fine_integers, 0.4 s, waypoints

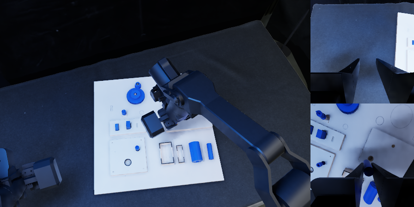R 413 -126 80, 18 3 -98, 20 -98 0, 12. L 362 267 157, 56 0 -83, 0 -100 0, 32. Camera 150 11 771, 42 -14 -90, -30 -95 0
41302,-12615,8040,-30969,-3132,-2801,1208,36193,26708,15705,30017,-40,9266,3176

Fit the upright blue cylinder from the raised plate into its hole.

36502,-985,8199,-30395,-7599,-943,610,36213,26707,15689,30017,-50,9270,3170
